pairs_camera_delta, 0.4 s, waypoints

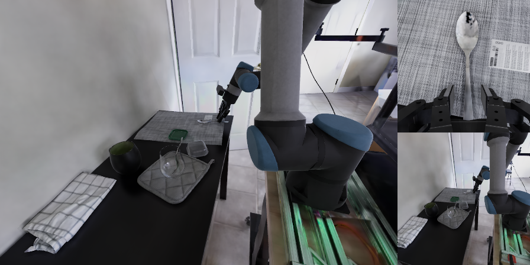R 116 -82 923, -37 79 49, 0 -53 85, 34. Camera 467, -6 -84 -54

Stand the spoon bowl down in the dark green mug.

position x=-1 y=+1 z=+1 rotation rx=+0.6 ry=-0.1 rz=-0.1 grip=-19
